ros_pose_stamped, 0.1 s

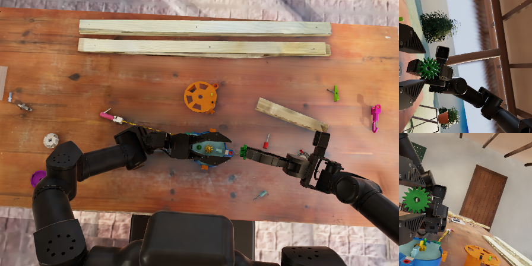R 316 -158 148, 19 98 7, 34 0 -94, 44. L 323 -98 135, -4 -98 20, -98 0 -17, 43. Camera 141 -22 1122, 22 2 -97, 7 -100 0
right_pose: {position: {x: 0.3157, y: -0.1578, z: 0.1479}, orientation: {x: -0.680, y: -0.049, z: -0.194, w: 0.705}}
right_gripper: {position: 0.0436}
left_pose: {position: {x: 0.3225, y: -0.0975, z: 0.1347}, orientation: {x: 0.397, y: -0.492, z: 0.585, w: 0.508}}
left_gripper: {position: 0.0433}

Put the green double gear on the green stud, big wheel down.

right_pose: {position: {x: 0.3167, y: -0.1583, z: 0.1490}, orientation: {x: -0.680, y: -0.050, z: -0.195, w: 0.705}}
right_gripper: {position: 0.0000}
left_pose: {position: {x: 0.3200, y: -0.1018, z: 0.1378}, orientation: {x: 0.384, y: -0.515, z: 0.595, w: 0.483}}
left_gripper: {position: 0.0440}
